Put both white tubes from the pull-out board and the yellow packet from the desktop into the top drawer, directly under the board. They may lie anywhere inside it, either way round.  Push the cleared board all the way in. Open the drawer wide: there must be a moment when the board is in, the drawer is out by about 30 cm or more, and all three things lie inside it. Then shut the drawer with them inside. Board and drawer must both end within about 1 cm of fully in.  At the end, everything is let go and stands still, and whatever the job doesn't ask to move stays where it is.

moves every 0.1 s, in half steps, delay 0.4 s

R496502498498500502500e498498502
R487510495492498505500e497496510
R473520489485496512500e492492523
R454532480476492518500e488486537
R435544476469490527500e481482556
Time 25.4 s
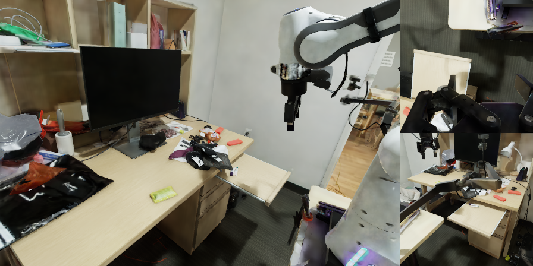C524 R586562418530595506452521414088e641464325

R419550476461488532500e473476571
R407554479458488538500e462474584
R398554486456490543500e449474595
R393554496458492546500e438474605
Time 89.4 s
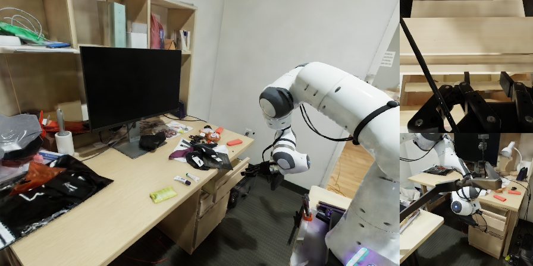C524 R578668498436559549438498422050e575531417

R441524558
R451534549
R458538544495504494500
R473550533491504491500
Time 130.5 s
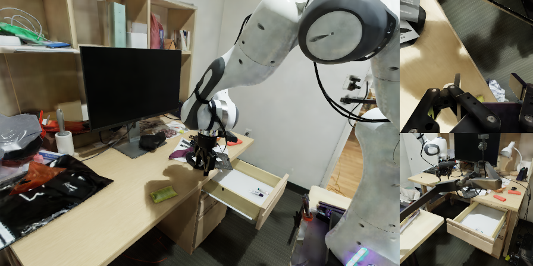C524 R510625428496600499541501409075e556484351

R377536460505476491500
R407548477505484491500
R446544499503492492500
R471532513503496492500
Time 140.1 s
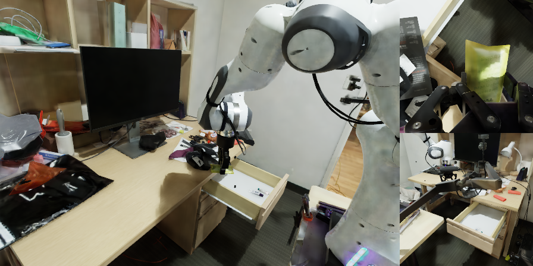C524 R535629441502600499505499400058e554487355

R647518604502564500490
R645534604502566500490
R620570597500554500490
R599600591500542498490
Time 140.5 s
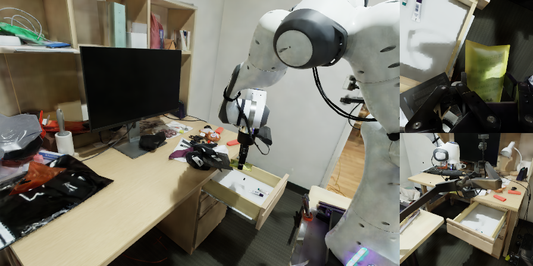C524 R562630454500600499473499404058e557487367

R564634574500524498490
R538656561500512498490
R519668550
R513672547e481660570
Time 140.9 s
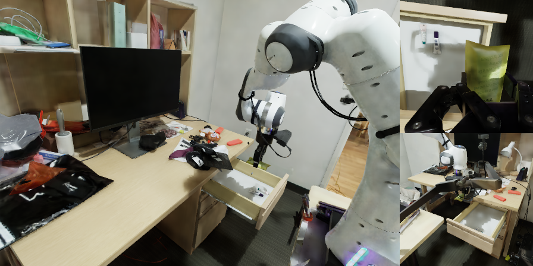C524 R584634465499600500446499416058e558492380

R511672549506500495490e488662561
R511672549506498495490
R511660549506498495490
R511648549506498495490
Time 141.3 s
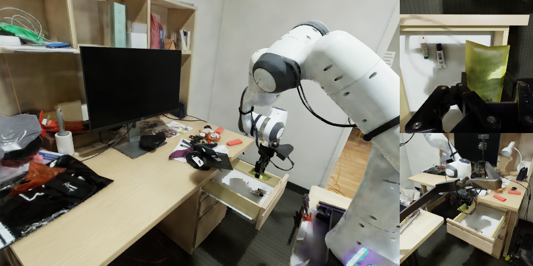C524 R590654468498600498439497421058e557508393

R511628547506498497490
R508614545506498499490
R506590544506498499490
R506572542506500499490
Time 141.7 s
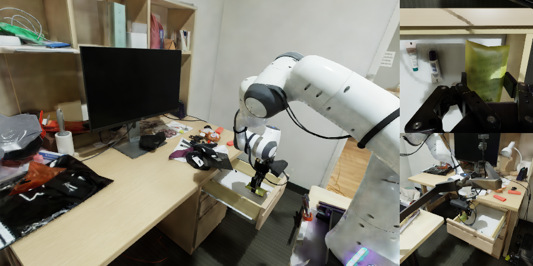C524 R590677469499600497438497421058e556526400

R506556540506500499490
R504548538506500501490
R504536536506502501490e524534520
R505526534506502501490e522524518
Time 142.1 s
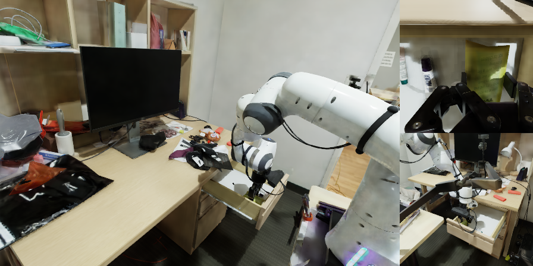C524 R591691470500600497439498421058e557539403

R505518532506502499490
R507512529
R507510527
R507510525
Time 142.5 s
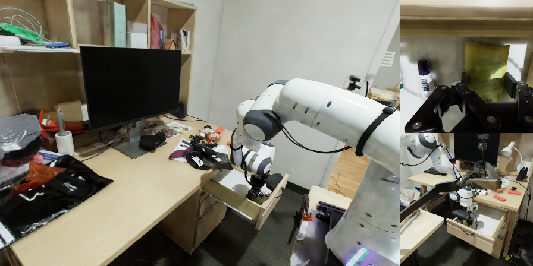C524 R591697471500600497439498420058e559544404

R506510522
R506510516
R503506508
R500504502
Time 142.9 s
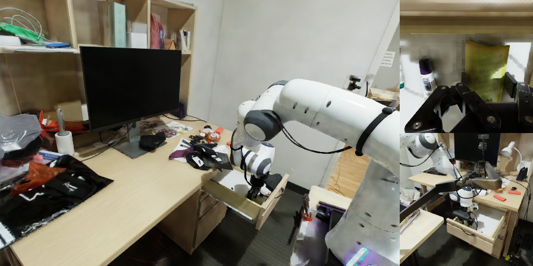C524 R591697472500600499439499421058e560545405

hold
hold
R500496498
R500496498
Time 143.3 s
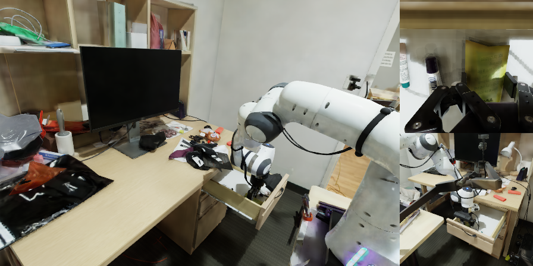C524 R592699475500600500439500421058e561547406

R502496498
R500496498
R500496498
R500496498
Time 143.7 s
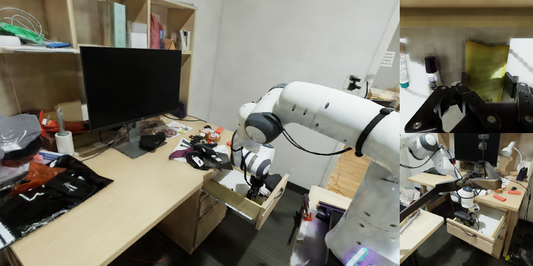C524 R591699475500600500439500421058e561547406

R500496498
R500496498500500500514
R500496498500500500514
R500496498500500500514
R500496498500500500507
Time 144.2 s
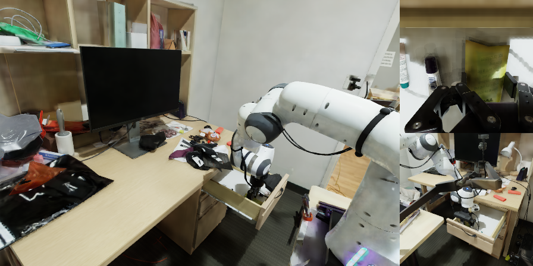C524 R591699475500600500439500421058e561547406

R500496498
R500496498
R502496498
R502496498
